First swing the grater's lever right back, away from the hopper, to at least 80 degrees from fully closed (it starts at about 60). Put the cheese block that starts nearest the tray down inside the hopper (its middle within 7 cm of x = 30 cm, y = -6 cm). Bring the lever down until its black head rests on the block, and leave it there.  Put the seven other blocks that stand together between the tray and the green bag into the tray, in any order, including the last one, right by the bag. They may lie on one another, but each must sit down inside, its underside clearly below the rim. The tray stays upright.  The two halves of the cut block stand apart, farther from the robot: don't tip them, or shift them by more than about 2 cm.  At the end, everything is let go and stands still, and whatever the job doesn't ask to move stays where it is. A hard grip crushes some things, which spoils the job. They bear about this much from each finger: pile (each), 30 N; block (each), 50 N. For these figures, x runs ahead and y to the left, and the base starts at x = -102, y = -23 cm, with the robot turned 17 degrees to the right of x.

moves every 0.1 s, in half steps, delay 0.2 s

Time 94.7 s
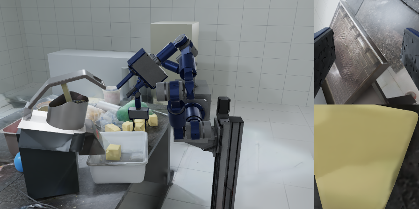C520 R466734752503596527599500489086e495596746 L464588523425565493560573534052e521569466 E476542

R500504500502498499495
R500500500500500500491
R500500500500500500491
R500502500500500500491
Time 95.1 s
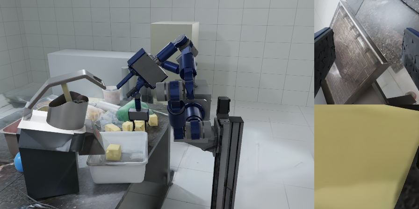C520 R467736752503596528599499490077e493597746 L464588523425565493560573534052e521569466 E476542

R500502500500500500491
R500500500500500500491
R500500500500500500491
R500500500500500500491
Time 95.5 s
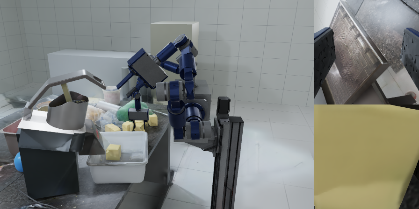C520 R466736752503596528599500490067e493597746 L464588523425565493560573534052e521569466 E476542

R500500500500500500491
R500502500500500500495
R500502500500500500495
R496456497500500500495
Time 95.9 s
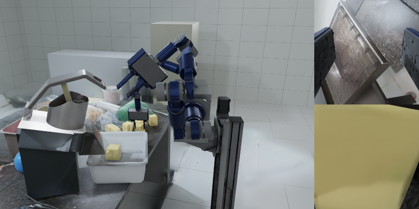C520 R466736752503596528599500490065e494596746 L464588523425565493560573534052e521569466 E476542

R490412494500500500506
R488400495
R495400498
R496400497498496501500
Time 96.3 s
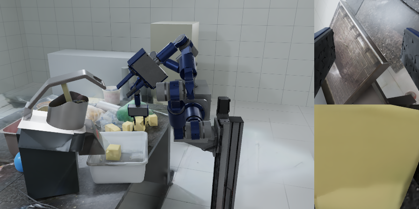C520 R465721752504596529599499490065e501589747 L464588523425565493560573534052e521569466 E476542

R496400493498490501500
R491408475500484500500
R487418457501478502500
R490456472501486502500
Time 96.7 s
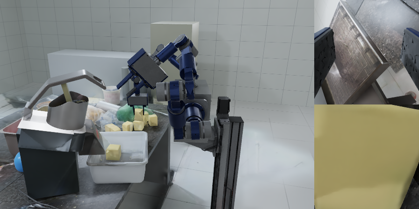C520 R465700750502596529600499497065e511579749 L464588523425565493560573534052e521569466 E476542

R497490495
hold
hold
hold
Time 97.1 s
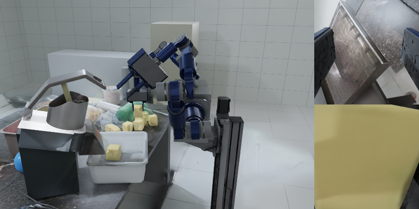C520 R465695745500596528600499503065e514575748 L464588523425565493560573534052e521569466 E476542

hold
R490498494500496500500e495500496
R469492476501482502500e483498484
R444486450503466501500e466494466
R422482421504452500500e450494447
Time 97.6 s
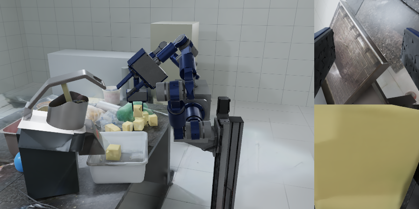C520 R462694743499596529600499509065e512575745 L464588523425565493560573534052e521569466 E476542

R409480388505440502500e439496433
R408484356504430500500e436500421
R415488326504422498500e434506410
R431494301504420498500e437512402
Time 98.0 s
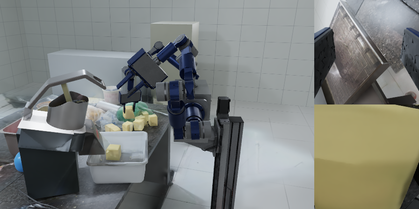C520 R443690721485595528585498552065e501575732 L464588523425565493560573534052e521569466 E476542

R454502285501420497500e442518399
R479506280498422496500e450524402
R500508287497428495500e460526408
R518508307495436496500e469526417
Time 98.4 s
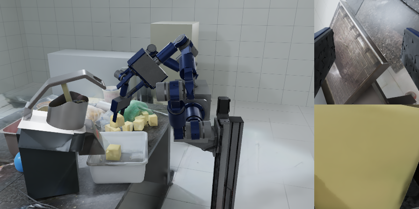C520 R432689675474595515539496592065e490578713 L464588523425565493560573534052e521569466 E476542

R529506337496448497500e480522432
R530506380496462497500e488518447
R520504431497478499500e494510472
R506502477498492501500e497504490
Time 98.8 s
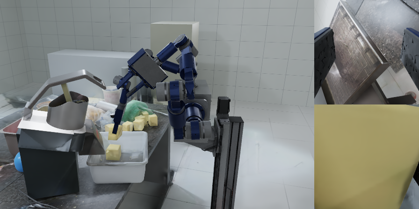C520 R436691639473596501499499600065e484582698 L464588523425565493560573534052e521569466 E476542

R500500496
hold
hold
hold
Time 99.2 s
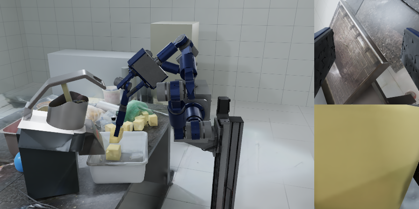C520 R437691636473596500495499600065e483584694 L464588523425565492560573534052e521569466 E476542

R495530498501502497500e492516489
R485600492502504495500e472554460
R476668485e460592433
R482692478e465610421
R491668473499496503500e480604427
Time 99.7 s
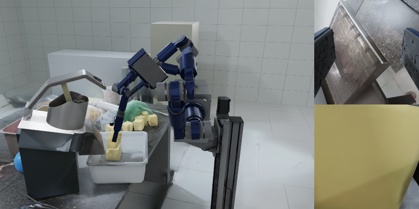C520 R432710635473596500497499600065e480593688 L464588523425565492560573534052e521569466 E476542

R499606476499496503500e491570453
R502540487e499528480
R501506497
hold
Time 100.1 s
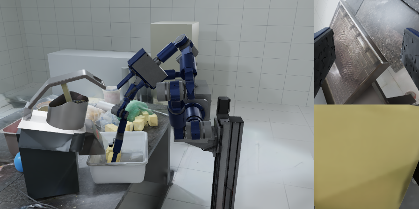C520 R432734631473596500494498600065e476608677 L464588523425565492560573534052e521569466 E476542

hold
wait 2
R500502500500500500521
R500502500500500500521
R500500500500500500506
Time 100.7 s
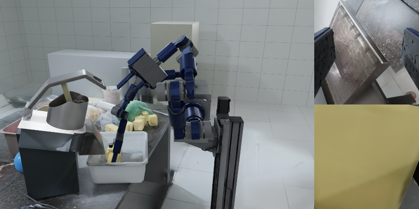C520 R432734631473596500495498600079e476608677 L464588523425565492560573534052e521569466 E476542

hold
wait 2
R519460501
R538418503
R539404514499506503500
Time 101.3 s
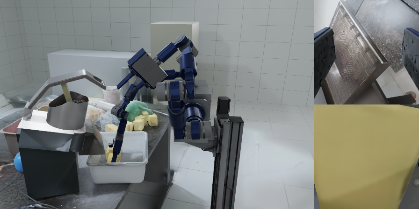C520 R434728631472596500494499600085e478601678 L464588523425565492560573534052e521569466 E476542

R538406525501512502500
R530410541500512500500
R523414551500512500500
R511434555500520500500
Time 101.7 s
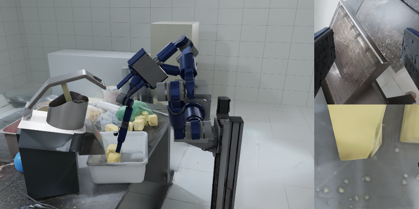C520 R441710635472596501501500600085e484586682 L464588523425565492560573534052e521569466 E476542

R503452553498528501500
R499448566501528502500
R497440581501528502500
R498466548500516500500
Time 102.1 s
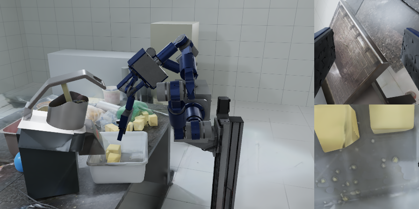C520 R443697648473596506519499598085e490575690 L464588523425565492560573534052e521569466 E476542

R499492512
hold
hold
hold
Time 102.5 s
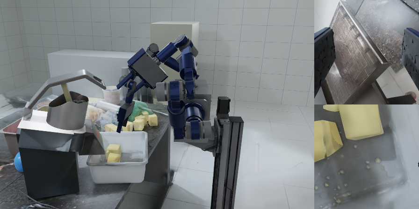C520 R442692655472596509527499596085e492572697 L464588523425565493560573534052e521569466 E476542

R487504518497512499500e495506512
R455512569493542499500e483520541
R427526640489578497500e471538574
R423546710488608495500e467556601
R447568763492626493500e473570616
R486582796498630492500e483580622
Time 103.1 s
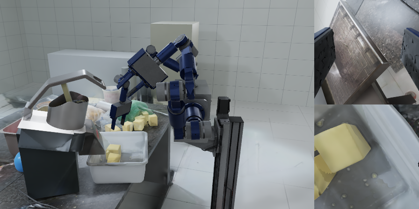C520 R428699691483597516581505558085e488581713 L464588523425565492560573534052e521569466 E476542

R533586799505626493500e498580616
R568576772510610493500e510572601
R578556712511584494500e515556576
R556532624509550495500e512534544
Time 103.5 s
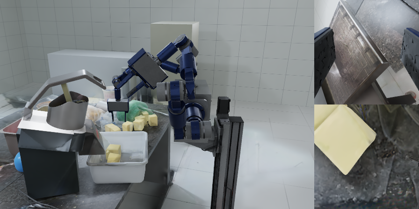C520 R433714746504597524598501481085e487593732 L464588523425565492560573534052e521569466 E476542

R523512544504518498500e504514516
R504504507
hold
hold
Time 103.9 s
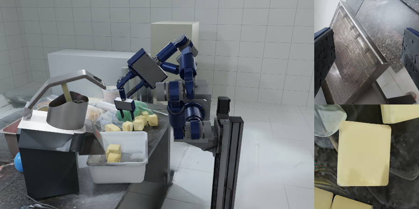C520 R442719763512596526591500459085e489599740 L464588523425565493560573534052e521569466 E476542

hold
R498512496
R495522491
R494526489499502498500
R494526489
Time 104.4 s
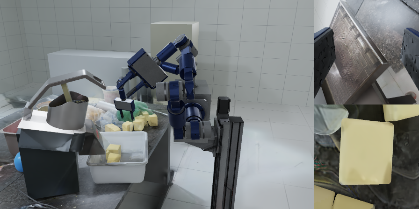C520 R442720762512596526591500459085e488600740 L464588523425565493560573534052e521569466 E476542

R494526489
R494526489500502500500
R496522493
R500522500
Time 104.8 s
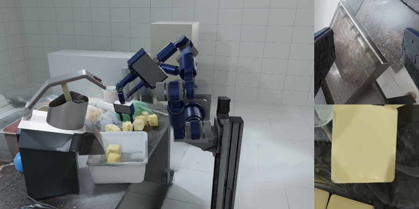C520 R440726759513596525590499457085e485604738 L464588523425565493560573534052e521569466 E476542

R503526505
R503528505
R503528505
R504528507
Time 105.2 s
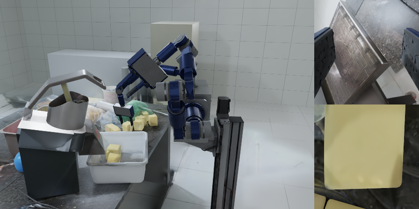C520 R440732760513596525590499457085e483609738 L464588523425565493560573534052e521569466 E476542

R504528507
R504524507
R504512503500500500495
R500502500500500500495
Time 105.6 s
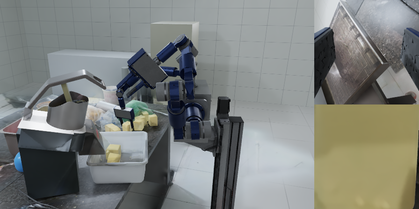C520 R441737761513596525590499457085e483612738 L464588523425565493560573534052e521569466 E476542

R500500500500500500491
R500502500500500500491
R500502500500500500491
R500500500500500500491
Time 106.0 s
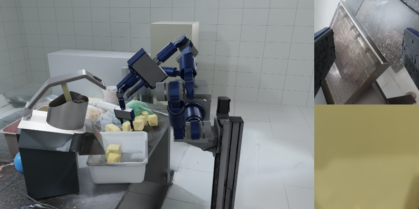C520 R441737761513596525590499457075e483612738 L464588523425565493560573534052e521569466 E476542

R500500500500500500491
R500502500500500500491
R500502500500500500491
R500500500500500500491
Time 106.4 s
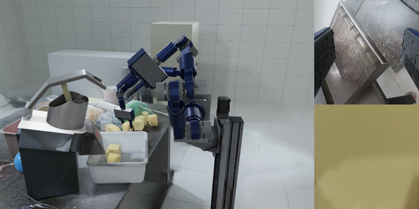C520 R441737761513596526590499457062e483612738 L464588523425565493560573534052e521569466 E476542

R500500500500500500491
R500502500500500500491
R500502500500500500491
R500500500500500500491
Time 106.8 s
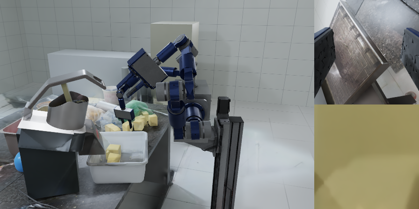C520 R441737761513596526590499457057e483612738 L464588523425565493560573534052e521569466 E476542

R500500500500500500495
R500500500500500500495
R489460506500500500495
R476416510500500500506
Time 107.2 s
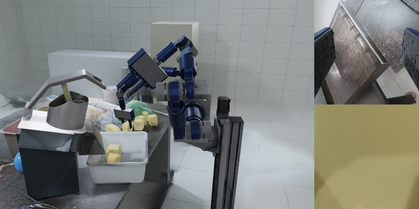C520 R441737761513596526590499457056e483610738 L464588523425565493560573534052e521569466 E476542

R481400508
R495398503
R497398499500494500500
R497398495500488500500
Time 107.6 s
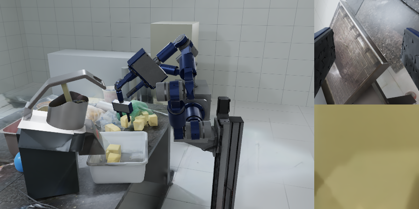C520 R438717761513596524590499456056e487601738 L464588523425565493560573534052e521569466 E476542

R499406476501484502500
R498416458501478502500
R500440457500472500500
R498462462500468500500
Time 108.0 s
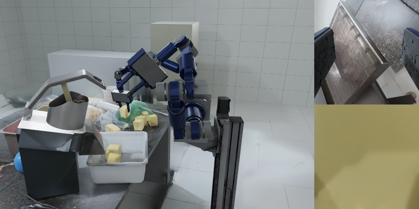C520 R438698757510596526595499468056e493588738 L464588523425565493560573534052e521569466 E476542

R500456444500466500500
R500442423500466500500
R498464454501482502500
R498492492
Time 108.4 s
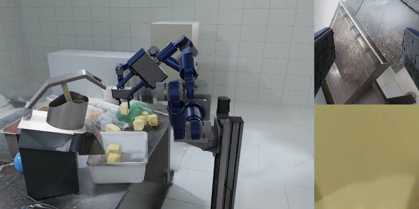C520 R439687744504596527600498493056e497580735 L464588523425565493560573534052e521569466 E476542

hold
hold
hold
hold
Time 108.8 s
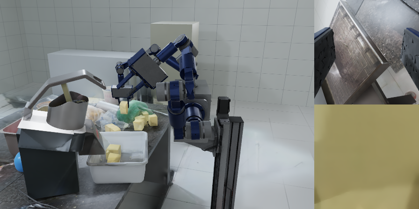C520 R438686742503596528600499495056e498578732 L464588523425565493560573534052e521569466 E476542

R493500488500492500500e495502496
R475500448501470497500e483504477
R453504394503444496500e466508452
R439510342504422495500e455514431
R442516293505404493500e446522415
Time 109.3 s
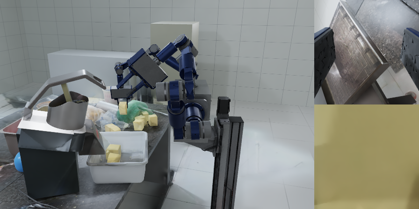C520 R433686731498596529598497517056e494579727 L464588523425565493560573534052e521569466 E476542

R459522252502392492500e447530404
R484524226499386494500e454534396
R514522214498388496500e462538394
R543518219495394498500e469542399
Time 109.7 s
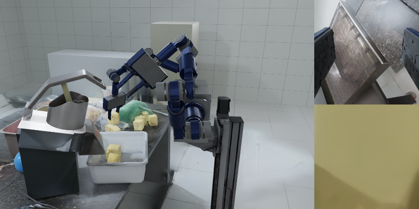C520 R423690680481596522555492583056e485584708 L464588523425565493560573534052e521569466 E476542

R566510241491404500500e479540409
R576502284491420500500e488534422
R566498338491440500500e494528442
R544496407494466501500e498516467
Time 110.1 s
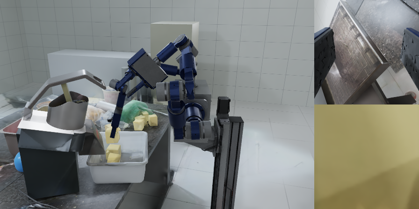C520 R436692624474596499484497599056e479591690 L464588523425565493560573534052e521569466 E476542

R516498467498488501500e500506487
R502500495
hold
hold
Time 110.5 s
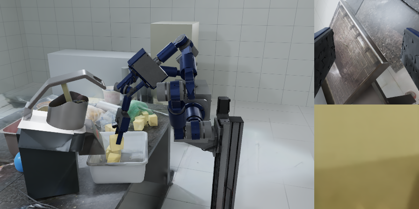C520 R441692613474596492469499595056e479594684 L464588523425565492560573534052e521569466 E476542

hold
hold
R496530497501502497500e494516489
R484602490e487554466
R478670484501502497500e482594444
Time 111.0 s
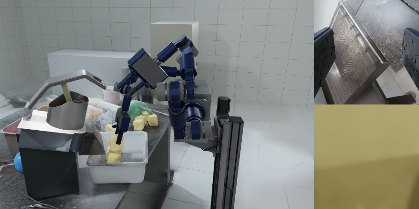C520 R440693612474596492470499595056e478598681 L464588523425565492560573534052e521569466 E476542

R483692480e489612431
R491666473501498502500e500604436
R499604476499496503500e504568457
R502538487e503524485
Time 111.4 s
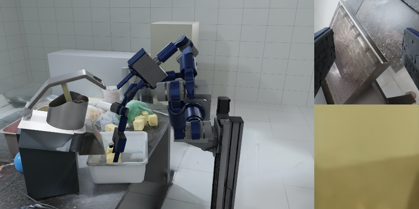C520 R435730609474596494470498596056e476613672 L464588523425565492560573534052e521569466 E476542

R501506497
hold
hold
hold
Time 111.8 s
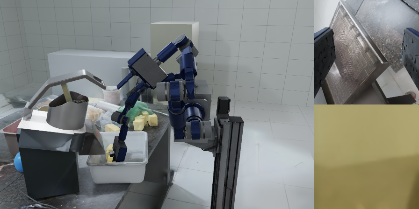C520 R436735607474596493469499595056e476619668 L464588523425565492560573534052e521569466 E476542

R500502500500500500520
R500502500500500500520
R500500500500500500506
hold
hold
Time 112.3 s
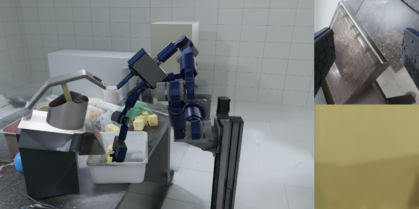C520 R436735607474596493469499595076e477617668 L464588523425565492560573534052e521569466 E476542

hold
R519460501
R536416504
R537404514498506501506
R535404524499512503506
R534408539501512502505
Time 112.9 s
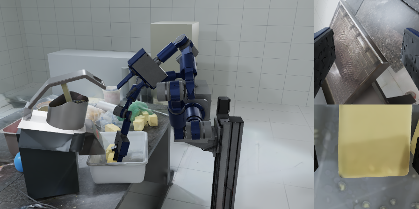C520 R441721608473596492471499596080e479606671 L464588523425565492560573534052e521569466 E476542

R531412549500510500500
R521432552500518500500
R514450552499528503500
R506474529501516502500
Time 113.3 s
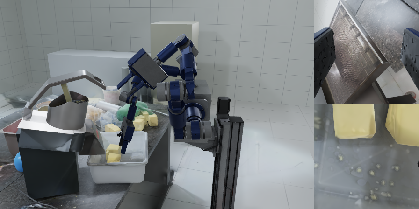C520 R448702617472596495482499598084e483589677 L464588523425565492560573534052e521569466 E476542

R500494504
hold
hold
hold
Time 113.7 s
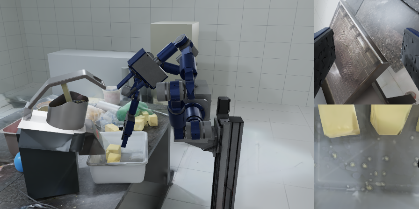C520 R449699621471596498489499599084e486583680 L464588523425565493560573534052e521569466 E476542

hold
R492500511498504501500e497500508
R472498537498518501500e495498525
R446494574497536499500e493498542
R427492611496552500500e491498564
R418492649495568503500e491498582
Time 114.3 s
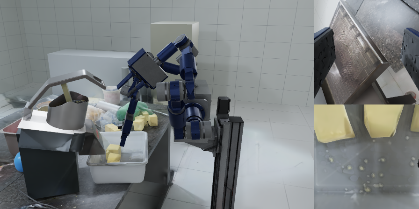C520 R444699629471596500503501600084e485583686 L464588523425565492560573534052e521569466 E476542

R418494683495580503500e495500598
R427498714494588501500e501502610
R449502742492596502500e511504621
R477506761492604502500e524508627
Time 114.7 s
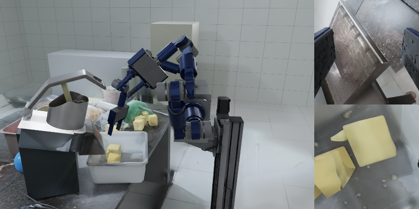C520 R426697668473596513558506581084e485583705 L464588523425565492560573534052e521569466 E476542

R509514771494610501500e535514631
R544522768494612501500e547518629
R579528759494610501500e561522624
R609534743496608500500e570524617
